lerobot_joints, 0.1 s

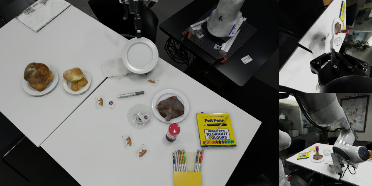R joints -107 34 57 -136 35 136 -46, 417 -227 154, 49 63 -60, 36 49 80, 3. Camera 960 333 1037, -32 -33 -89, -72 70 0
{"j1.pos": -106.6, "j2.pos": 33.8, "j3.pos": 56.6, "j4.pos": -136.1, "j5.pos": 35.1, "j6.pos": 136.0, "j7.pos": -45.8, "grip.pos": 3}

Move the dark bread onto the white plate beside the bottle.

{"j1.pos": -102.4, "j2.pos": 51.9, "j3.pos": 49.3, "j4.pos": -119.4, "j5.pos": 34.7, "j6.pos": 133.7, "j7.pos": -45.7, "grip.pos": 0}
